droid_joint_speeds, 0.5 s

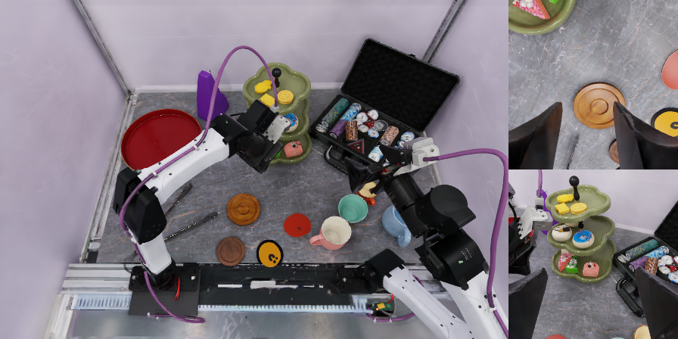R joints 30 26 52 -24 8 3, 200 -214 378, 93 37 4, 37 -93 -4, 87. L joints -44 102 94 -54 -2 1, 300 26 179, 36 -31 -88, -69 -72 -2, 48. Camera -163 5 954, 49 4 -87, 2 -100 -3

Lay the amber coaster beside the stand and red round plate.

[0.00, 0.00, 0.00, 0.00, 0.00, 0.00, 0.00, -0.14, 0.03, -0.20, -0.05, -0.03, -0.12, 0.53]
